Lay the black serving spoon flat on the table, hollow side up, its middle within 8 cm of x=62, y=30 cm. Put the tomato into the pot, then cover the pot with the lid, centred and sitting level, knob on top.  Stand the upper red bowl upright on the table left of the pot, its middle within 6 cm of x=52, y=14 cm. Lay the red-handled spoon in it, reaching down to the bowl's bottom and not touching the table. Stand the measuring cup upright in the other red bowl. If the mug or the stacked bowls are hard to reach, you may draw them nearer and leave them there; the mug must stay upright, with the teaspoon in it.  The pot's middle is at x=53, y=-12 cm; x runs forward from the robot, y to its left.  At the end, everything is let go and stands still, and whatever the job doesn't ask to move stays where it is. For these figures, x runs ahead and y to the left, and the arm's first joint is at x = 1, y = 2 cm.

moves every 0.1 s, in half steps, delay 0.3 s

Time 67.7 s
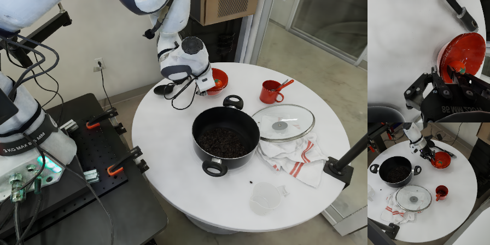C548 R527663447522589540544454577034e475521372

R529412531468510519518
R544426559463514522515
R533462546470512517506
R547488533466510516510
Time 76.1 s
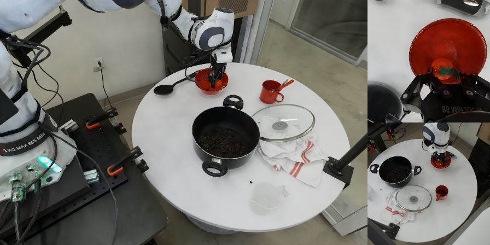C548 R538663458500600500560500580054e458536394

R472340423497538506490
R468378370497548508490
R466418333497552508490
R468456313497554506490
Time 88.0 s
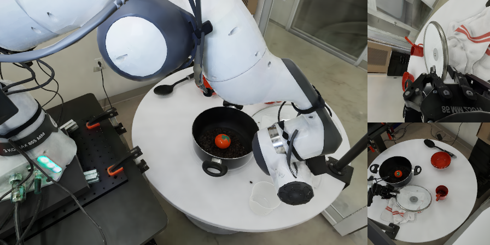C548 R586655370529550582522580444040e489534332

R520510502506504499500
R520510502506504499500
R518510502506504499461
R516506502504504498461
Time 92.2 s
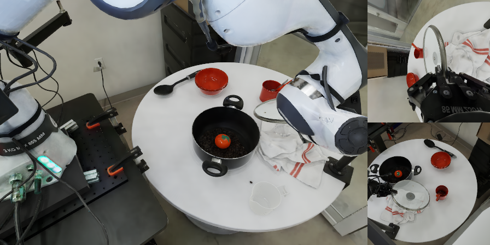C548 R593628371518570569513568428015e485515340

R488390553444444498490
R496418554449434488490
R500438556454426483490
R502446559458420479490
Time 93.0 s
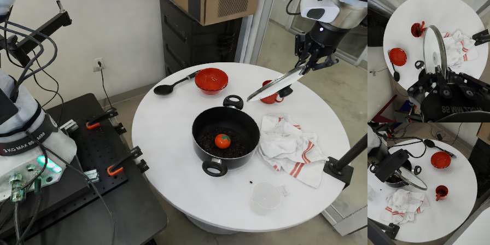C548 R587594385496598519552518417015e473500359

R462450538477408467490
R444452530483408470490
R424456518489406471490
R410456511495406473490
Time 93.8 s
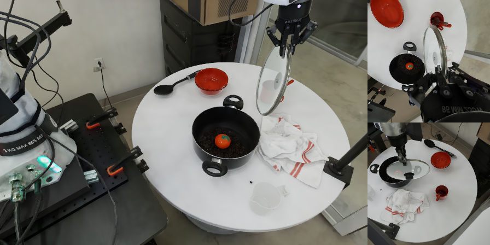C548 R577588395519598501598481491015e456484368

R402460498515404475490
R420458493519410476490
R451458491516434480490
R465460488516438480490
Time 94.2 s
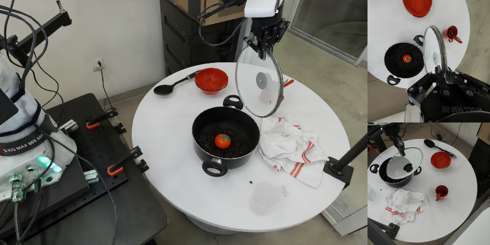C548 R561589395525596513589472537015e446472358

R471462491518436478490
R473468491524430478490
R471470487526426481490
R476470483530422485490
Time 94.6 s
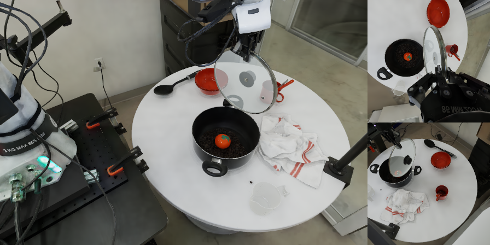C548 R549588393523593529567463565015e441466348

R482468482532422485490
R488468485536424486490
R491468487536424486490
R499474488538428486490
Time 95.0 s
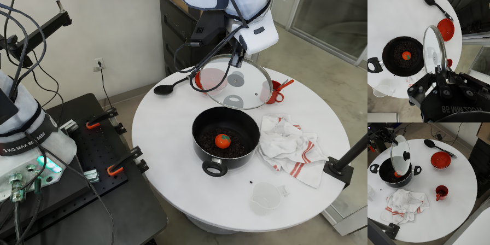C548 R541589388513588546536452580015e440464343

R507484487539430488490
R524504482537450490490
R539524478533466493490
R548528483526482497490
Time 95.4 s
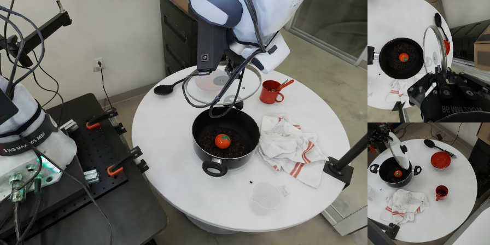C548 R532589384495579561502439580015e442465338

R551524491522492498490
R552506502518498498490
R549490509514500498490
R547476511512500497490
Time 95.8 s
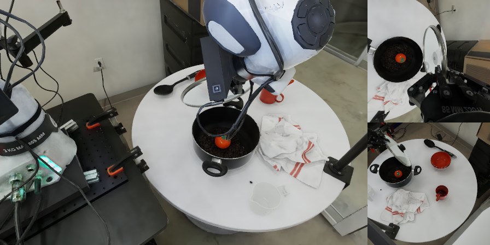C548 R530594379484572568487430571015e450469337

R543470513510502497490
R541470510510502497490
R539472510510502497490
R535478508508502497490
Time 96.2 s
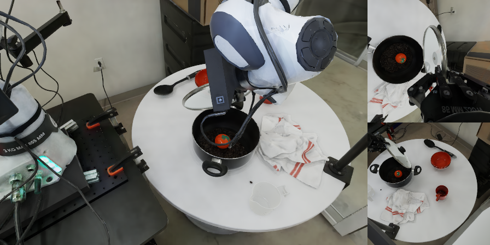C548 R531597378483570569486429569015e454471337

R528488503
R518496502
R506502503
R500504504
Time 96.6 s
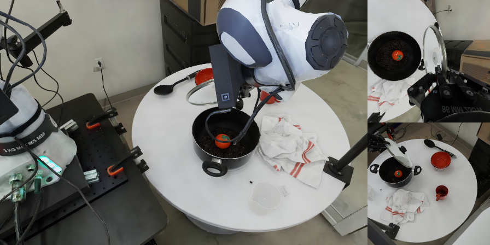C548 R535594379484567572486426566015e455472337

R496502504
R496500502
hold
hold
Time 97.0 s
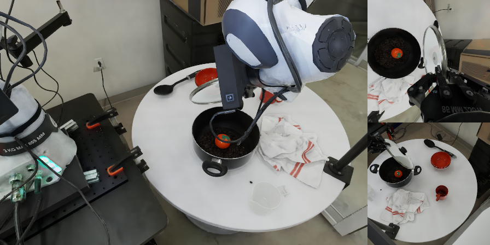C548 R537594379484567573486426565015e456473337

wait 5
R496504500
R496512498500500502490
R494518497
R494524495
R494528495
R496530496
R498530496
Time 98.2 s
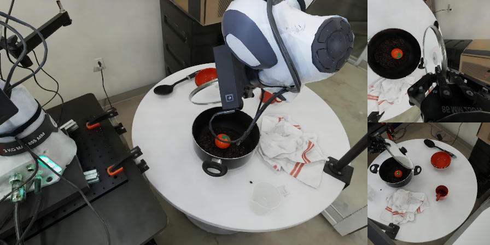C548 R536595379484567573486426565015e456473337

R500528496
R502526496
R502524496
R504520496
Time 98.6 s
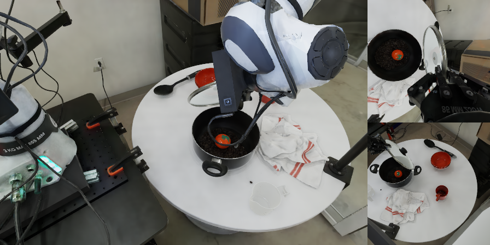C548 R536597379483566573486425565015e457474337

R504516496
R506514497
R506512497
R506512497
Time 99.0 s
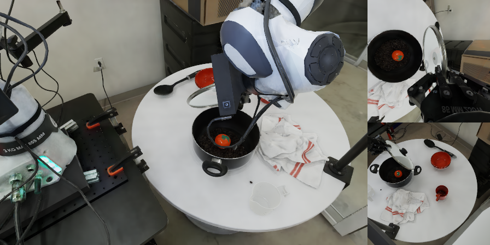C548 R535599379483566573487425565015e458474338

R504512496
R504508498
R502506498
R502506500
R502506498
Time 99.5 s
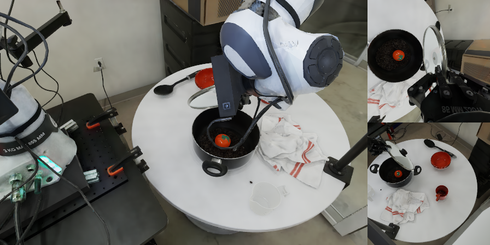C548 R535600379483567573487425565015e459475338

R502506498
R502506498
R502506500
R502506500
R502506500
R502506500
R502506500
R500504500
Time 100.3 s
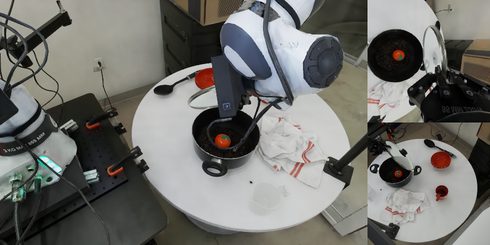C548 R536600379484566573487425565015e459475337

R500504500
R498504500
R498504500
R501512488508498503490
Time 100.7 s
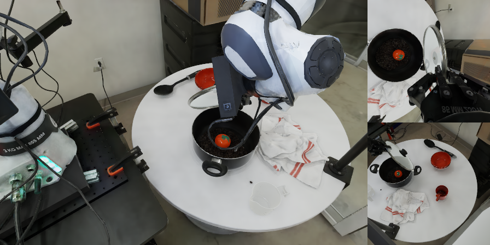C548 R536600379484566573487425565015e459475337

R505518474515498506490
R506526462525498507490
R509534455531498509490
R509538455533498510490
R509538457533498510490
R508538463531498509490
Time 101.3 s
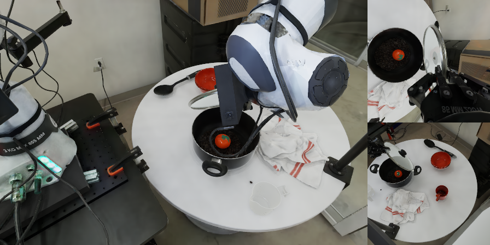C548 R537602375483561577487421560015e463478335

R508538465531496509490
R509540469531496509490
R509542469531496511490
R507544471533496512490
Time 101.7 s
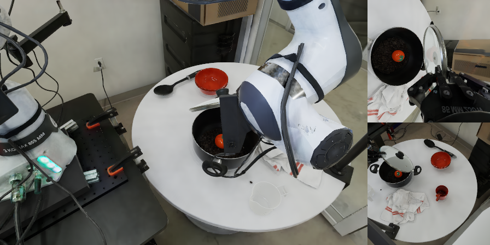C548 R538607368481547586490412546015e472488329

R507546471533496512490
R507540477529496509490
R504534482523496509490
R503520492513496505490
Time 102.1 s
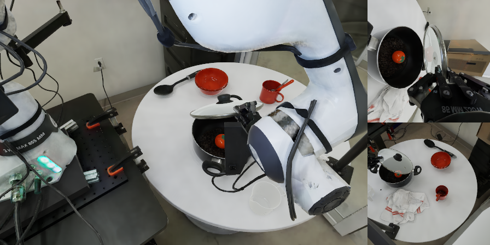C548 R539613363480532592493405532015e479500322

R502508500508496505490
R501500506502494502490
R499494508
R497492506
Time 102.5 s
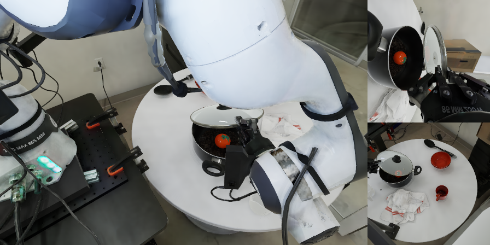C548 R540619359479521596496402520015e483511316

R496492504
R496492502
R494494501
R494494499
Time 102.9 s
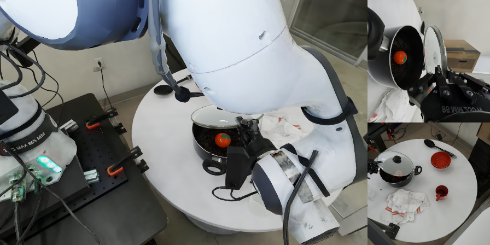C548 R541619360479520596496402519015e484513315

R492494497
R492496495
R490496495
R492496495
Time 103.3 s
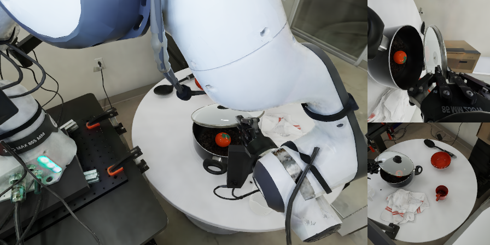C548 R541619360478520595495402519015e484513316

R492496495
R496496496
R496498496
R498498496
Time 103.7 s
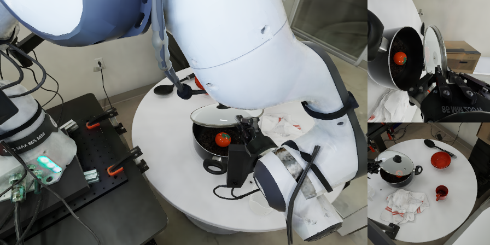C548 R541619360477520595496402520015e484513316

R500498496
R500498496
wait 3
R503516492496504500514
R504532484492508497508
R506554479484508496520
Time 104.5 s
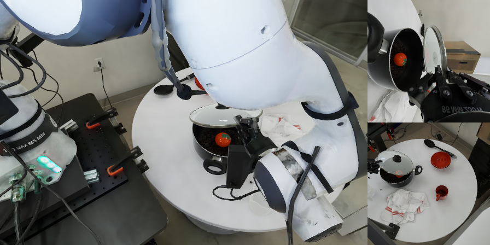C548 R540618360476520595497402520015e484513316

R506568479479506494511
R507572487471504491520
R505574494463500488511
R501572506459498486518
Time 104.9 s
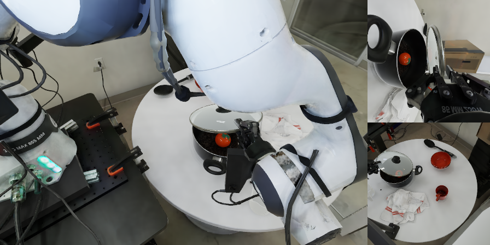C548 R540622357479524595497403524030e484513317

R497568514455496485509
R494556517459496486512
R492546517465496486500
R490528515477498489500
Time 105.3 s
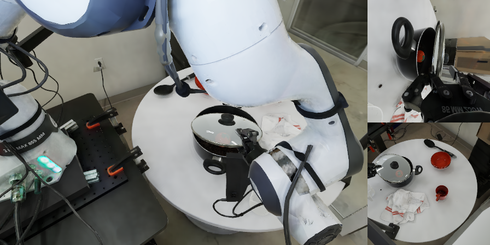C548 R542633354481541589495409541049e484512320

R489514511489498493500
R493498493495498493500
R496486477
R500474466
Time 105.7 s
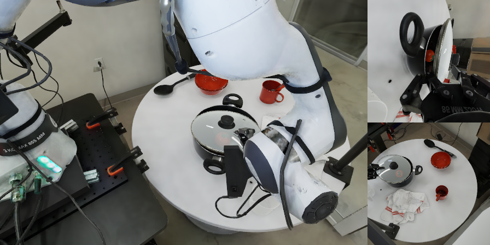C548 R542640355482556581491417555058e484509327

R502464460
R502440464
R501422472
R500428484
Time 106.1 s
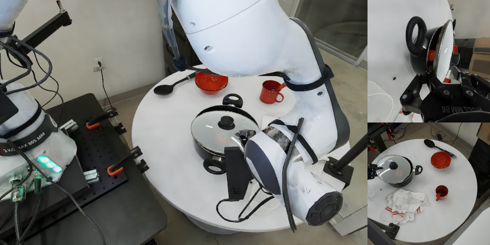C548 R543638351482558580490419557058e483508327

R497438494
R492462503
R489482507
R489498509
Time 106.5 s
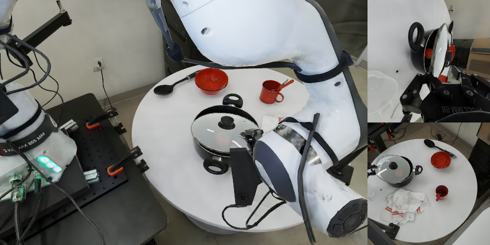C548 R544629345483558580488419557058e481503325

R489504509
R491504509
R493504509
R495502510
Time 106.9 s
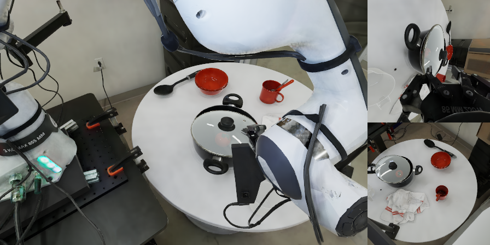C548 R544625345483558580488418557058e480500325

R497502508
R499500506
hold
hold
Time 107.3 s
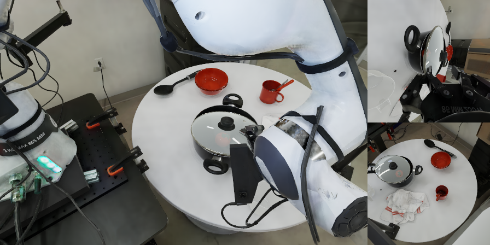C548 R543626345483557580489418556058e480500325

R502500498
R502502496
R502502498
hold
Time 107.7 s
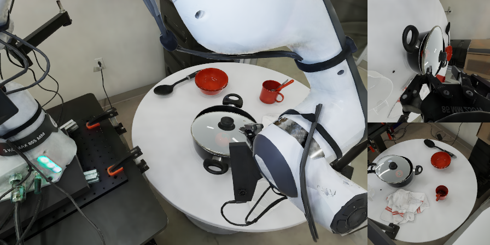C548 R543625346482557580489418556058e479500325

hold
hold
hold
R500476500
